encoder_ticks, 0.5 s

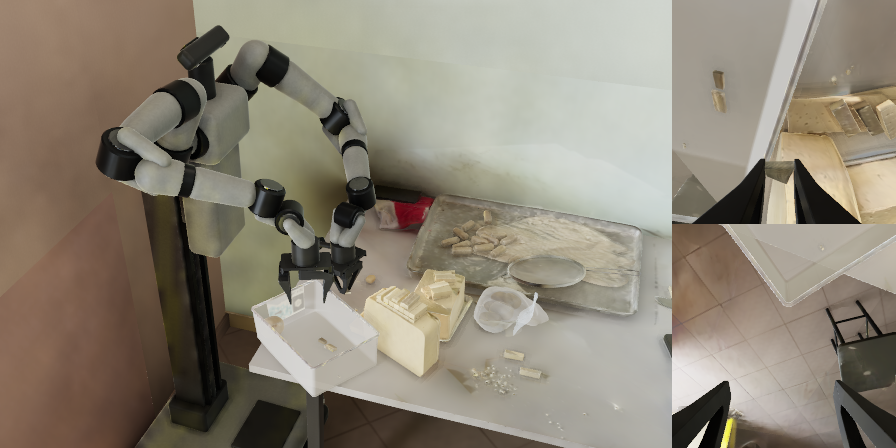R joints -70 85 -75 -124 -15 11 -70, 359 -296 274, 7 -13 -99, 92 38 1, 66. L joints -49 16 -68 -92 -50 -41 -78, 366 -79 139, 5 -1 -100, 30 95 1, 18. Camera 849 -1448 1317, -29 77 -56, 94 35 0
1251,3017,1197,633,1874,2171,1257,66,1486,2225,1276,1000,1480,1578,1164,18

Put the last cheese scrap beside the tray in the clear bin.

1251,3017,1197,633,1874,2171,1257,66,1505,2083,1232,1100,1462,1617,1159,13
